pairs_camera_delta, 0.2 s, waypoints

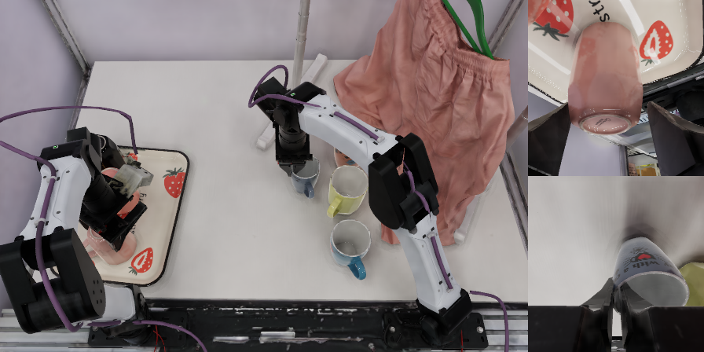R 64 -16 1016, 4 32 95, 100 -1 -4, 7. L -338 122 919, 3 52 85, 81 49 -32, 82. Camera 948, -3 -50 -87

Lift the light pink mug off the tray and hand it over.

R: position x=-3 y=+1 z=+7 rotation rx=+0.8 ry=-0.4 rz=+0.6 grip=-7 | L: position x=+1 y=-3 z=+9 rotation rx=+0.9 ry=-0.6 rz=-1.0 grip=-40
